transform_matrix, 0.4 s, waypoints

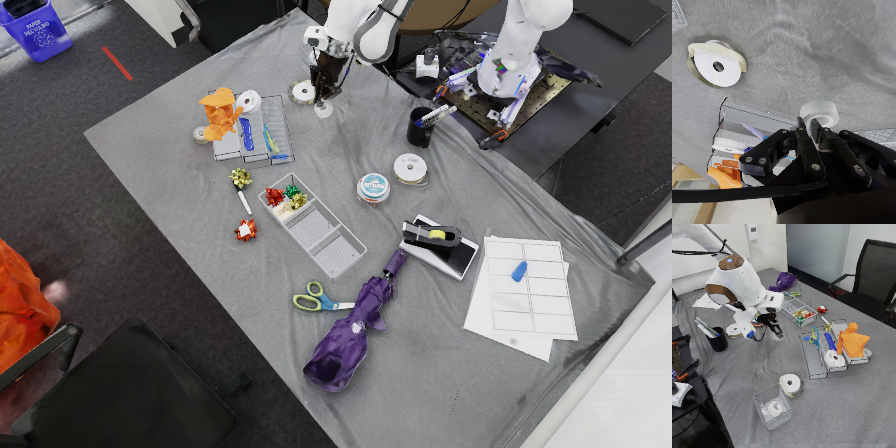R 533 -286 139, 35 -3 -94, 15 99 2, 15. Camera 1107 418 1129, -30 -33 -89, -74 67 0
matrix: -0.925 0.149 0.350 0.533 0.147 0.989 -0.031 -0.286 -0.351 0.023 -0.936 0.139; gripper: 0.015

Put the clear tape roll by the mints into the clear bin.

matrix: -0.941 0.153 0.302 0.435 0.146 0.988 -0.047 -0.423 -0.306 0.000 -0.952 0.166; gripper: 0.000
